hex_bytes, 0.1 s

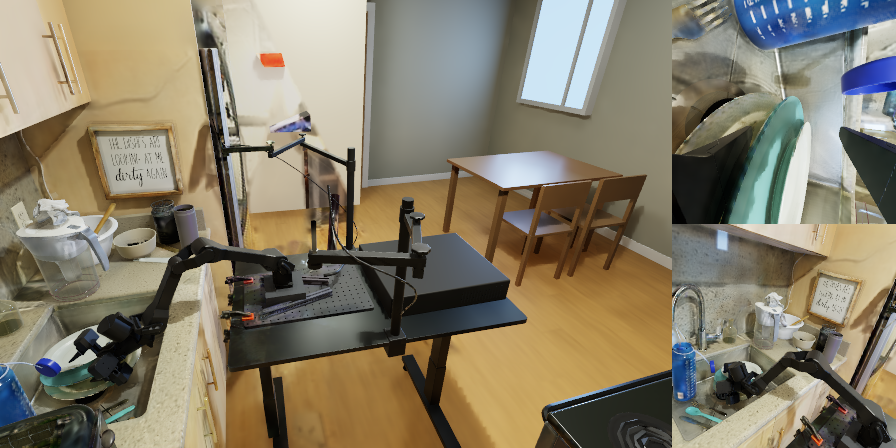R -728 831 730, -86 46 -21, -48 -88 4, 80. Camera 936, 0 45 90, 100 0 0

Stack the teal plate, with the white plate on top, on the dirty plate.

81A7C98198337F17FE00B
